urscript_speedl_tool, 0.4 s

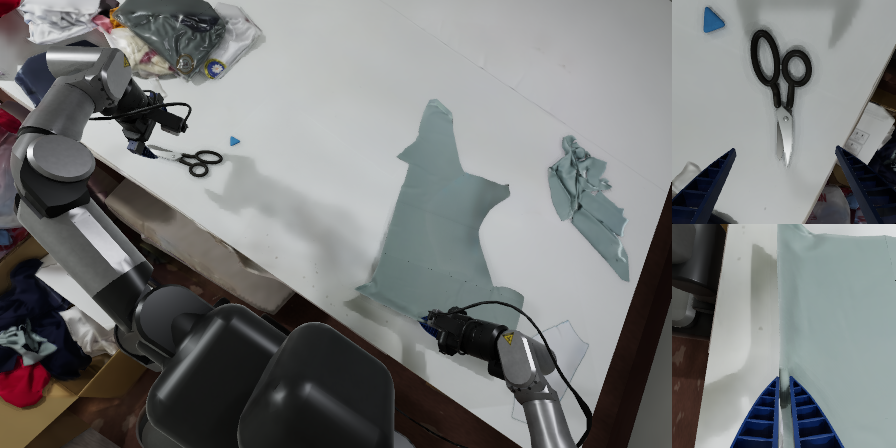R 423 922 -53, -37 91 18, 43 0 90, 9. L -324 897 435, 14 99 -3, -21 0 -98, 101. Camera 1019, 17 96 23, 98 -18 0

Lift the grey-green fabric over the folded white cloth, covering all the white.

speedl(in_tool([-0.037, -0.069, -0.009, -0.02, 0.00, 0.02]), a=5) # right
rq_move(255) # right
speedl(in_tool([0.000, 0.000, 0.000, 0.00, 0.00, 0.00]), a=5) # left
rq_move(1) # left
